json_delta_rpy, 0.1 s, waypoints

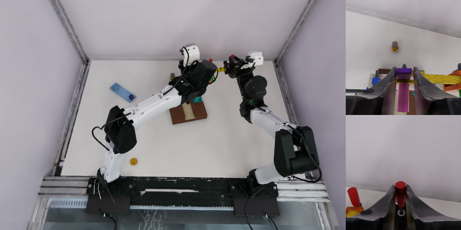R 461 -209 327, 94 21 27, 22 -97 -4, 13. L 430 -16 295, 94 21 -26, 24 -97 9, 20. Camera -185 27 990, 49 1 -87, 1 -100 -1

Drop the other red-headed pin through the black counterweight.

{"right": {"position": {"x": 0.0, "y": 0.3, "z": -14.5}, "rotation": {"roll": -0.1, "pitch": 0.0, "yaw": -0.2}, "grip": 0.00}, "left": {"position": {"x": -1.6, "y": -3.1, "z": -0.9}, "rotation": {"roll": 0.7, "pitch": 0.0, "yaw": -0.3}, "grip": 0.00}}
